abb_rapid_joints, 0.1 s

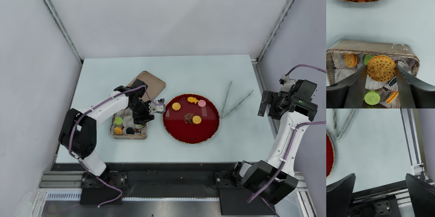R joints -33 65 69 -61 -10 -15, 225 -424 229, 55 -15 -82, -26 -97 0, 85. L joints -29 97 69 -49 18 56, 279 127 91, 4 -37 -93, -100 -6 -1, 47. Camera -175 0 967, 51 3 -86, 1 -100 -3
T_ROB_R: MoveAbsJ [-32.8,64.7,69.3,-61.1,-9.9,-14.6], vmax, fine, tool0;
T_ROB_R: g_MoveTo 85.0;
T_ROB_L: MoveAbsJ [-29.0,97.1,68.7,-49.4,18.1,56.3], vmax, fine, tool0;
T_ROB_L: g_MoveTo 46.7;

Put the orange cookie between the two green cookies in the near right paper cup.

T_ROB_L: MoveAbsJ [-26.5,93.1,64.8,-51.7,21.0,63.7], vmax, fine, tool0;
T_ROB_L: g_MoveTo 35.9;
